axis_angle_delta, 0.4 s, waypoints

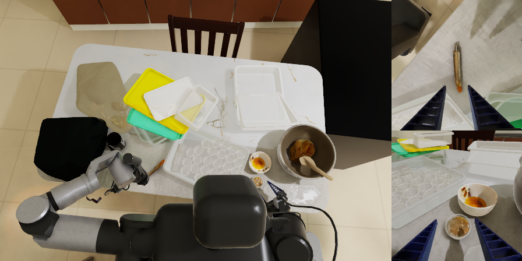R 177 -263 75, 86 40 -31, 42 -91 0, 65. L 245 275 97, 7 -8 -99, 77 64 0, 38. Camera 65 44 1204, 32 -1 -95, -2 -100 0

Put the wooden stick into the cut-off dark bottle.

right position: -0.2 -0.2 1.1; rotation: -0.75 0.63 -0.20 0.7; gripper: 6.6
left position: -0.3 0.6 -0.4; rotation: -0.17 0.00 0.99 3.0; gripper: 3.7
